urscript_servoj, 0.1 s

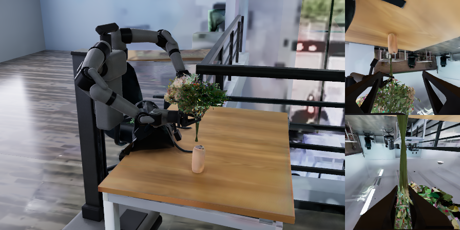R joints -51 65 -75 -101 -113 34 -16, 559 -215 261, 96 27 -2, -27 96 0, 21. L joints -85 36 -101 -94 -96 3 3, 479 -10 214, 50 -66 -56, 80 60 1, 89. Camera 971 -1646 817, -33 88 -34, 94 35 0
servoj([-0.8918, 1.1406, -1.3126, -1.7543, -1.9794, 0.5936, -0.2822]) # right
rq_move(195) # right
servoj([-1.4896, 0.6278, -1.7630, -1.6347, -1.6706, 0.0542, 0.0501]) # left
rq_move(4) # left

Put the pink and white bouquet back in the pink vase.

servoj([-0.8787, 1.1085, -1.2943, -1.7197, -1.9953, 0.6082, -0.2851]) # right
rq_move(255) # right
rq_move(0) # left
